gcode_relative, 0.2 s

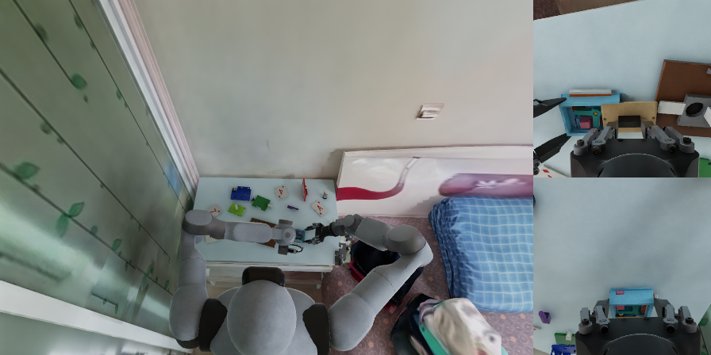R 475 -175 21, 9 70 -70, -99 13 0, 63. L 487 -80 35, 42 -6 -91, 14 99 0, 31. Camera -103 -24 1396, 56 3 -83, 3 -100 -2

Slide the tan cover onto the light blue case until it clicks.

T1 G91 G1 X-0.4 Y0.2 Z0.0 A0.0 B0.0 C0.0 S48.8
T2 G91 G1 X-0.7 Y-3.6 Z0.0 A0.0 B0.0 C0.0 S16.5
